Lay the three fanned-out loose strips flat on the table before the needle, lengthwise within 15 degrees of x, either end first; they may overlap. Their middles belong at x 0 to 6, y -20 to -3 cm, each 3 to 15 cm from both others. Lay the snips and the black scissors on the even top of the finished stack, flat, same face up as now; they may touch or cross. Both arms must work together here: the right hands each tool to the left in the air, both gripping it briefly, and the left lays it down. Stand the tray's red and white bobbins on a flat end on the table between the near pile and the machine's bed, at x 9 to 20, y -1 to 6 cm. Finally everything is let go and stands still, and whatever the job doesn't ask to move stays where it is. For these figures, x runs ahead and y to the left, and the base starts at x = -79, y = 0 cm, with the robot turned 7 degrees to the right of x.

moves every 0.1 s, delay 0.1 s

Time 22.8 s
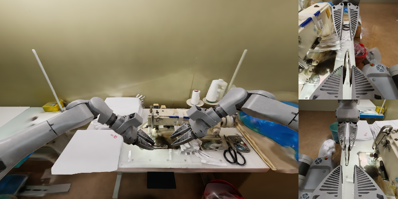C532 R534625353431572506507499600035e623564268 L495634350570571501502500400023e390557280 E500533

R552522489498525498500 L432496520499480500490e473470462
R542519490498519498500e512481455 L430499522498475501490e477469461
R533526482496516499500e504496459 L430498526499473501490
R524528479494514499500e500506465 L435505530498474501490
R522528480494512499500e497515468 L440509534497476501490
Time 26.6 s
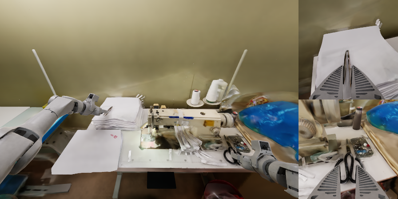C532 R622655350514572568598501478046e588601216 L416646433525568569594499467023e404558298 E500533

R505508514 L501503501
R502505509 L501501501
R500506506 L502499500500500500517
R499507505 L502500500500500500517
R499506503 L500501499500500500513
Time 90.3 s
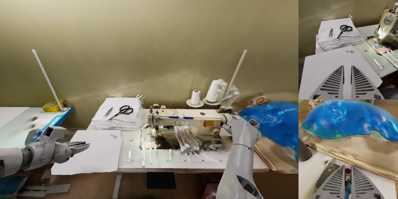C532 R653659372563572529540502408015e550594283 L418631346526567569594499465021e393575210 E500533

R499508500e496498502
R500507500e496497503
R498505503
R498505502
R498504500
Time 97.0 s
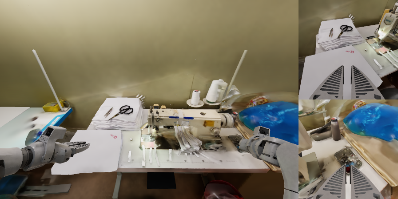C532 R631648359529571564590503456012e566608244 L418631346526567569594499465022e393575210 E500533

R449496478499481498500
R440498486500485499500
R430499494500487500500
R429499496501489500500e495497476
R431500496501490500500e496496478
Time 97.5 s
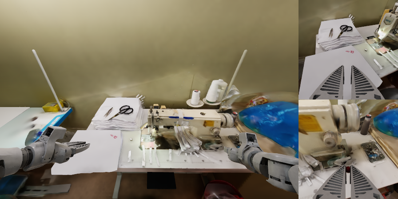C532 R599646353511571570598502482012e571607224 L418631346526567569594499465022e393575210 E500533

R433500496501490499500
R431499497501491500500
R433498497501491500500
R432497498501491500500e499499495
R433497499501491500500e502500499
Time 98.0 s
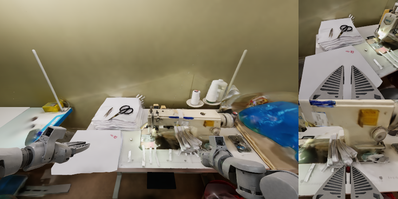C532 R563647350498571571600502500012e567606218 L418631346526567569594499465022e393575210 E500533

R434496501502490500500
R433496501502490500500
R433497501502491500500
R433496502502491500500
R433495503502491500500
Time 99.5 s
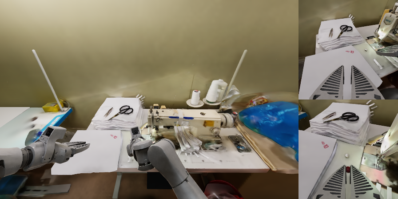C532 R475654372475572565594501535012e540604251 L418631346526567569594499465022e393575210 E500533

R489517518
R495515510
R498510506
R498507503
R498506502
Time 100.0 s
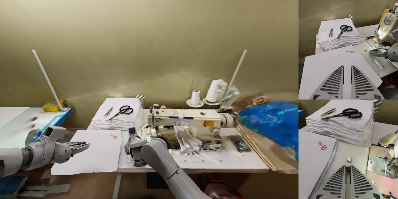C532 R472661377475572565594501535012e539603256 L418631346526567569594499465022e393575210 E500533

R498502502
R498499501
R499499501
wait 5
R499500500500500500514
R499500500499500500512
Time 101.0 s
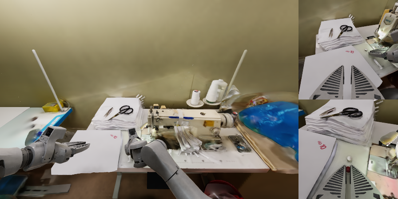C532 R472662377475571565594501535017e539603256 L418631346526567569594499465022e393575210 E500533

R499499500499500500506
hold
hold
hold
hold
hold
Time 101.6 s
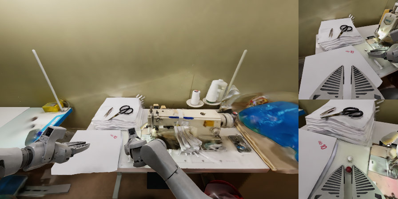C532 R472662377475572565594501535023e538603257 L418631346526567569594499465022e393575210 E500533

R501495499
R502489497
R502480491
R503474486
R506474476502500501509
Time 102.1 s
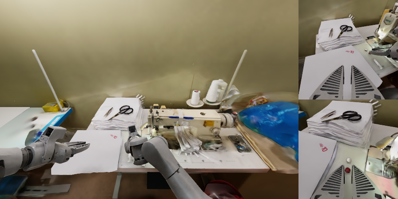C532 R473654375475572565594501535023e539603254 L418631346526567569594499465022e393575210 E500533

R508477469503500502509
R509486466502499501511
R508489468502499501508
R505494476501499500506
R502498483
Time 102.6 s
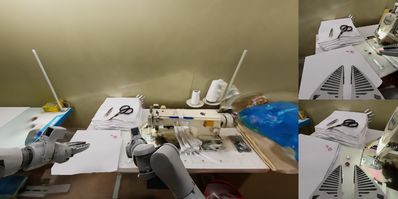C532 R478645362474568569594501535038e541606243 L418631346526567569594499465022e393575210 E500533

R500499491
R498501495
R498502496
R498502496
R498502497
R498501497
R498501498
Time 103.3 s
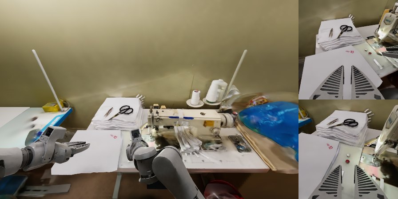C532 R478644361474568568594501535039e542606241 L418631346526567569594499465022e393575210 E500533

R498500498
hold
hold
hold
hold
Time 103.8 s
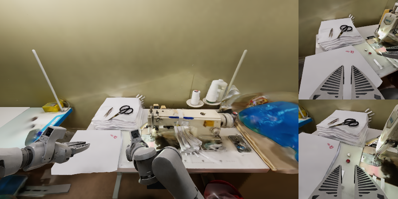C532 R478644360474568568594501535039e542606241 L418631346526567569594499465022e393575210 E500533

hold
hold
hold
hold
hold
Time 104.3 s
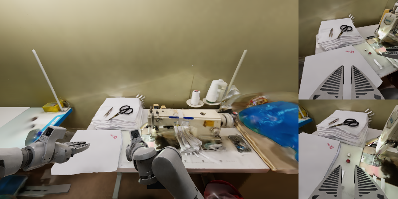C532 R478644360474568568594501535039e542606241 L418631346526567569594499465022e393575210 E500533

hold
hold
hold
hold
hold
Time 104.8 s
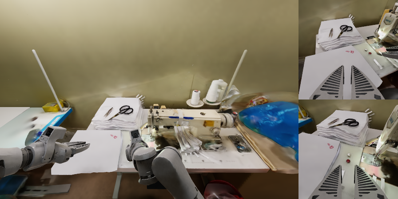C532 R478644360474568568594501535039e542606241 L418631346526567569594499465022e393575210 E500533

done
